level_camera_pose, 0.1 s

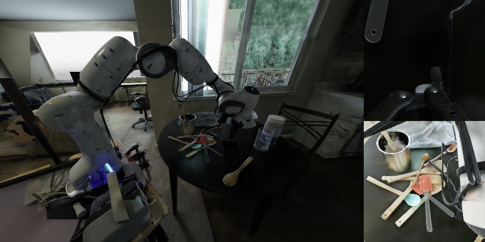R 319 446 650, 1 94 34, 53 -30 80, 41. Camera 592, -1 45 89, 100 3 0
R580611412501594534553470580041

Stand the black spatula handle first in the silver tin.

R581621414502594534552470580042
